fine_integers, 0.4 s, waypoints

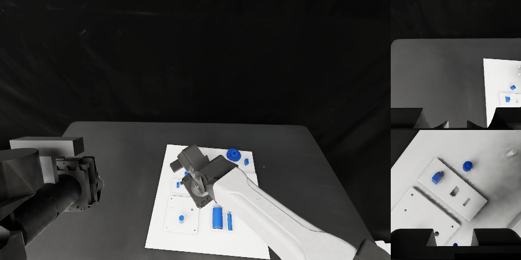R 342 -24 61, 20 12 -97, 55 -84 1, 9. L 341 248 235, 76 -1 -64, -2 -100 0, 27. Camera 187 33 632, 63 -6 -77, -5 -100 4
34185,-2386,6066,-29387,-8783,-3444,950,34140,24774,23494,28449,-258,13222,2714

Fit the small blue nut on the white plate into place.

33499,181,6997,-28849,-9655,-3763,0,34147,24762,23488,28445,-256,13222,2678
